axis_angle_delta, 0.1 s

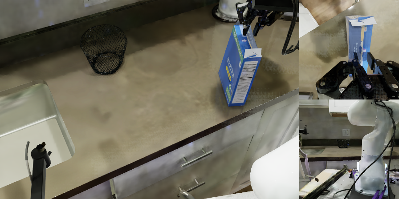R 492 -77 255, 9 5 -99, 18 98 7, 27. Camera -243 352 824, 66 -11 -74, -16 -99 0

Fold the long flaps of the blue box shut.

position: 0.6 0.6 -1.5; rotation: 0.57 -0.79 -0.23 2.2; gripper: 2.9
